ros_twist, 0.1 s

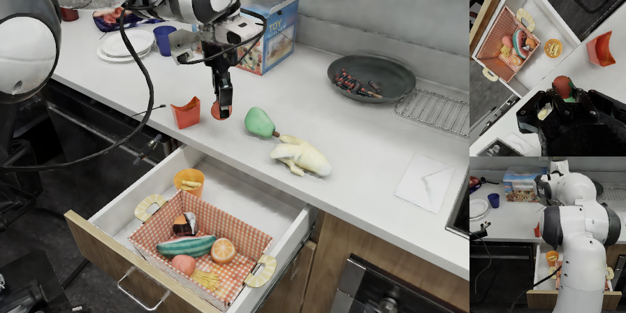R 656 215 301, -3 -9 -100, 44 89 -9, 37. Camera 222 -388 811, 46 59 -66, 79 -61 0

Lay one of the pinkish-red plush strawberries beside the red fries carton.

twist: {linear: {x: 0.092, y: 0.126, z: -0.111}, angular: {x: 0.05, y: -0.04, z: 0.04}}
gripper: {position: 0.000}
